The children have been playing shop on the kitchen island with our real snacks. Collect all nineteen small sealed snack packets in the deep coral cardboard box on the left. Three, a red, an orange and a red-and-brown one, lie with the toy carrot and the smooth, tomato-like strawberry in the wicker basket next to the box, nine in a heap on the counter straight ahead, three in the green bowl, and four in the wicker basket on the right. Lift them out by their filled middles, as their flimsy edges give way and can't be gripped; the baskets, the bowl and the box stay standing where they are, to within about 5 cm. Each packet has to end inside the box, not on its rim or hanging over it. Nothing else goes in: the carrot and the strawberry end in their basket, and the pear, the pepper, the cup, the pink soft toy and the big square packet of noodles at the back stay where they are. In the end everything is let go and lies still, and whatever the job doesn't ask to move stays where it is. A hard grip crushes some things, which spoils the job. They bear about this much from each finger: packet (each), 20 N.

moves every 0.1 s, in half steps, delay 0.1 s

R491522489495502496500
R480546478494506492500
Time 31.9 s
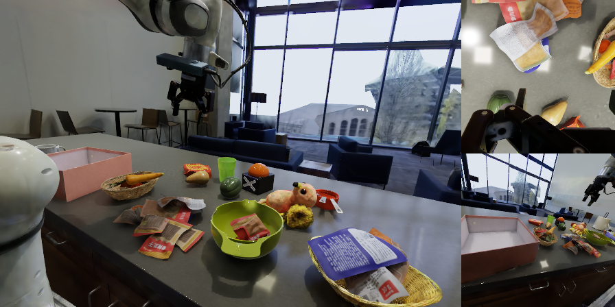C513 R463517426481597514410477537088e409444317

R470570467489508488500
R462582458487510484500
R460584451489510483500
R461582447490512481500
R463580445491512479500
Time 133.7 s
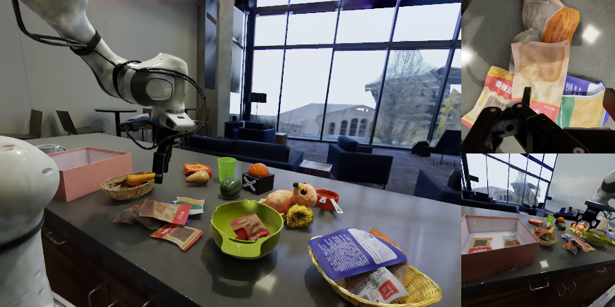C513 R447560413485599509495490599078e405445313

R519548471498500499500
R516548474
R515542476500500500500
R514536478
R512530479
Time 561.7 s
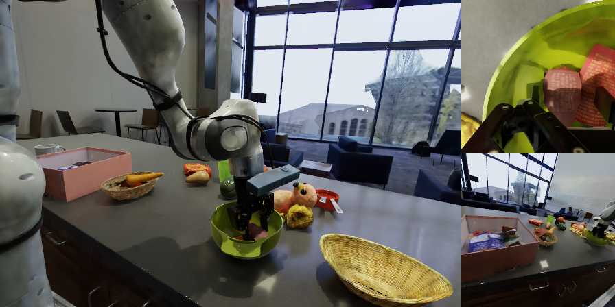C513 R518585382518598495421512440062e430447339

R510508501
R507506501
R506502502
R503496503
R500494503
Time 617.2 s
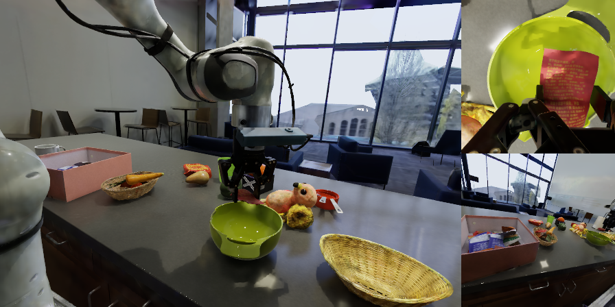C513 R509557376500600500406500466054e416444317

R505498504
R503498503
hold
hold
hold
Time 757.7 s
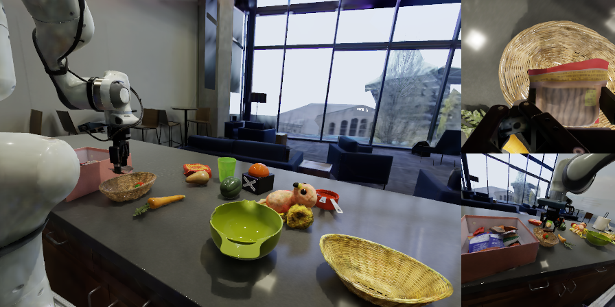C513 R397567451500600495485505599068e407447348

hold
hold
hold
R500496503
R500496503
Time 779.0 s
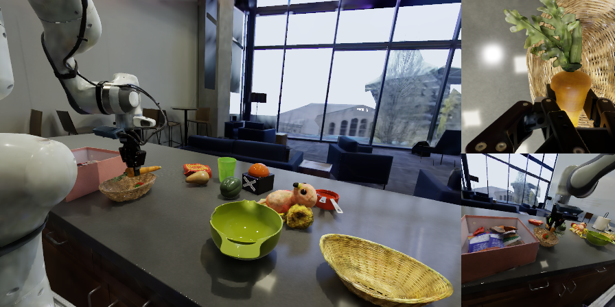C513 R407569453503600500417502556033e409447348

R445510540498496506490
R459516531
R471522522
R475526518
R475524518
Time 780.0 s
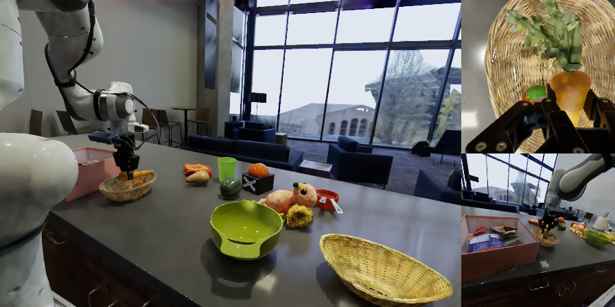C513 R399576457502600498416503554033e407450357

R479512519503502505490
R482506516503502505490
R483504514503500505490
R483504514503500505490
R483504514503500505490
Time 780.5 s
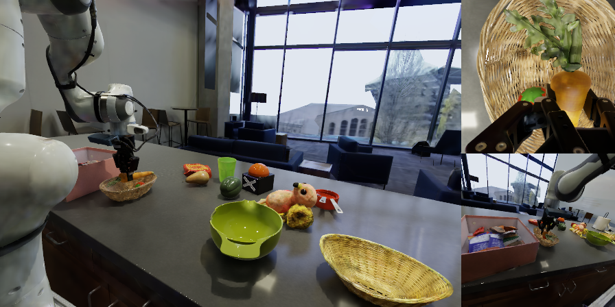C513 R399577458502600498416502554033e407450358

R485504511
R491504508
R499502504
R503500503
R504498501
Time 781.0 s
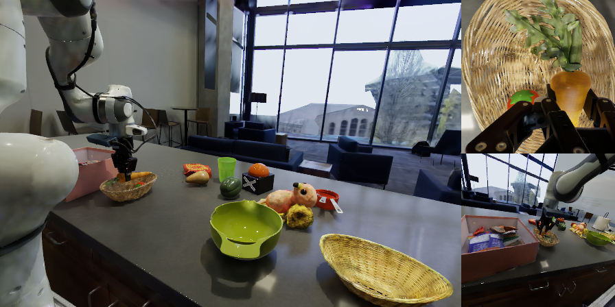C513 R396578460500600499416500555033e407451359

R503496500
R501498498
hold
hold
hold
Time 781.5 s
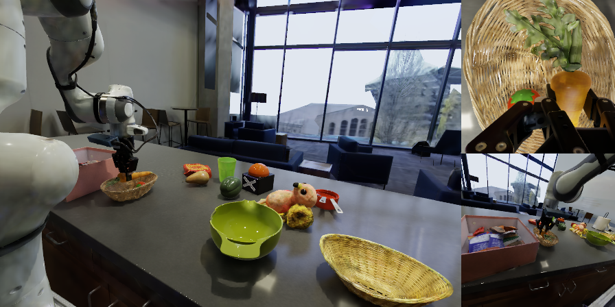C513 R397578460500600499416500554033e407451359

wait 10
R501504498
R501510498
R501516498
R501522498
R501522498
R500526500
R500528500
R502530501
R502532501
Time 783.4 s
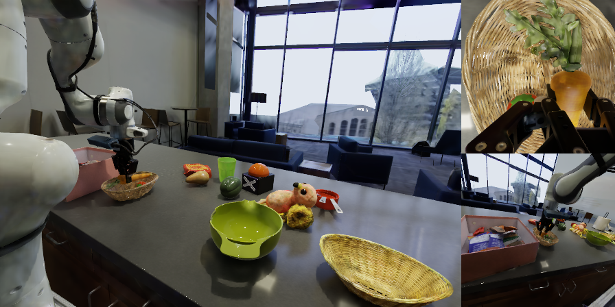C513 R397580460500600500416500554033e406451360

R500500500
hold
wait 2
R500500500500500500516
R500498500500500500516
R500490500500500500516
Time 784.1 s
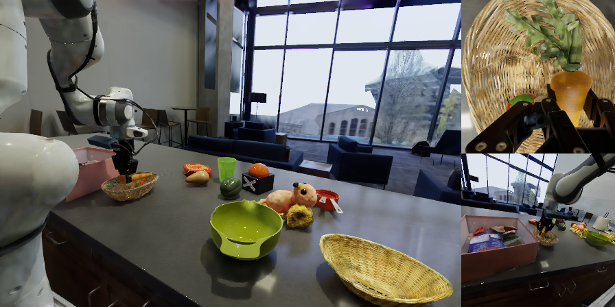C513 R397580460500600500416500554040e407451359

R500480500500500500509
R497458500
R496440499
R488410498497500500539
R482390500497500500539
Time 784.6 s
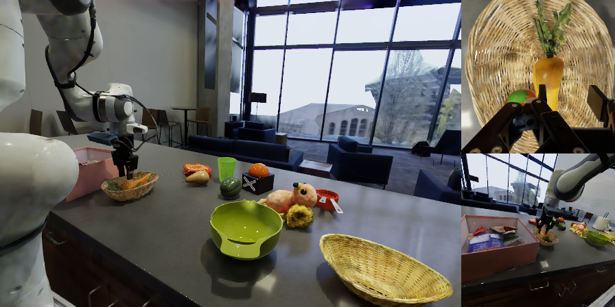C513 R397574460500600501416499554051e407450356

R463374503497500500537
R449368504497502500528
R431376507498502499519
R417384512497504497510
R405400517
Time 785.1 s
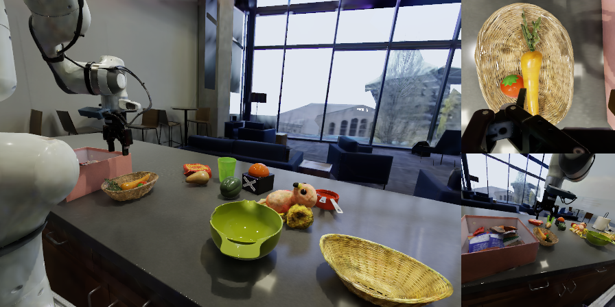C513 R387550461499600501415498552088e406447349

R400410520497504497500
R399418525497506497500
R402422527497506497500
R433450524495506496500
R465478523495506496500
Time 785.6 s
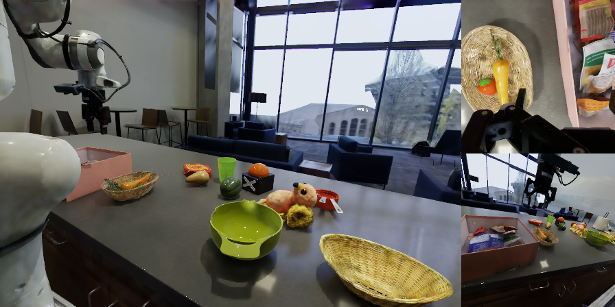C513 R368533463498600502414497552088e403447348

R492500519495506496500
R506510518495506496500
R507510514495506496500
R507506514495506496500
R508504512497504495500
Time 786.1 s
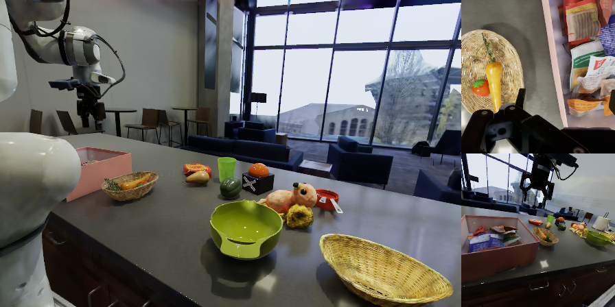C513 R366533464498600500415498553088e402448350

R507502511
R505500507
hold
hold
hold
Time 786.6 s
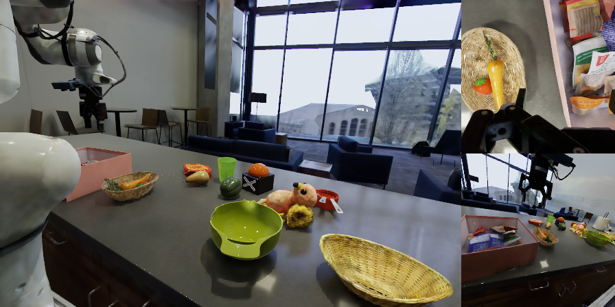C513 R367533466500600499416500554088e402448353

R501500496
R501500496
R503500497
R503500497
R501500496
R501500496
R501500496
R501500496
R501500496
R501500496
R501500496
R501500496
R501502496
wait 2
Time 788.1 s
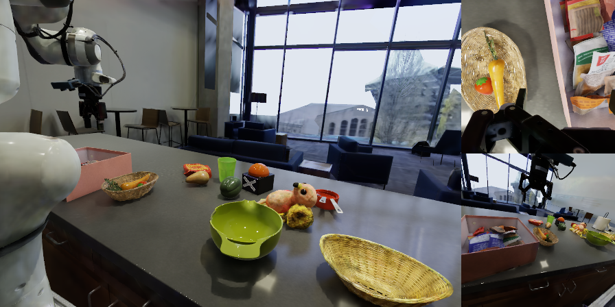C513 R367533465501600499416501554088e402448352

hold
hold
hold
hold
hold
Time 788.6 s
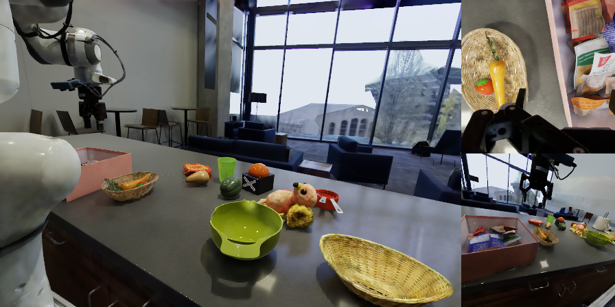C513 R367533465501600499416501554088e402448352

hold
hold
hold
hold
hold
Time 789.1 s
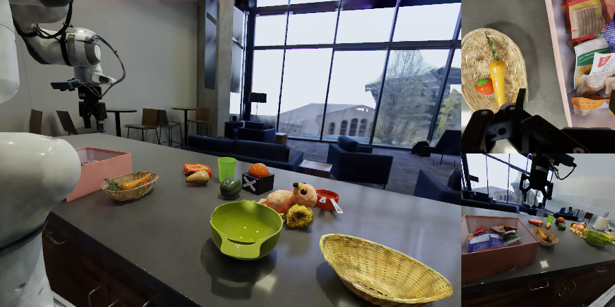C513 R367533465501600499416501554088e402448352

hold
hold
hold
hold
hold
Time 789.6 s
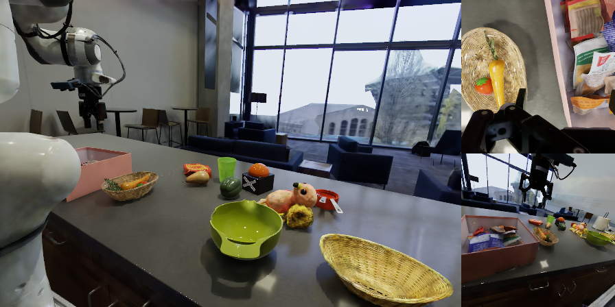C513 R367533465500600500416501554088e402448352

done
